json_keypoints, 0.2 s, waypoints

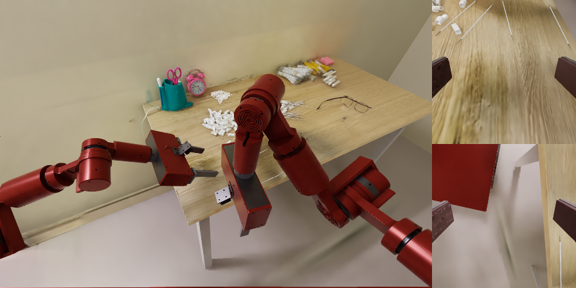R 348 -55 56, -1 0 -100, 97 25 -1, 94. L 512 28 55, 35 -74 -57, -90 -43 1, 94. Base. Head 0 46. Camera 112 -1 543, 70 0 -72, 0 -100 0
{"right": {"points": [348.4, -54.7, 176.0, 292.3, -69.2, 56.5, 402.7, -40.9, 55.6]}, "left": {"points": [470.7, 116.9, 123.4, 460.7, 3.4, 55.1, 563.8, 51.9, 54.5]}, "base": [0.0, 0.0, 0.000], "head": [0.000, 0.801]}

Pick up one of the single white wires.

{"right": {"points": [348.1, -54.6, 175.7, 292.0, -69.1, 56.2, 402.4, -40.8, 55.3]}, "left": {"points": [469.4, 116.5, 122.9, 460.7, 2.7, 54.9, 563.4, 52.2, 54.6]}, "base": [5.4, -8.2, 0.012], "head": [0.000, 0.799]}
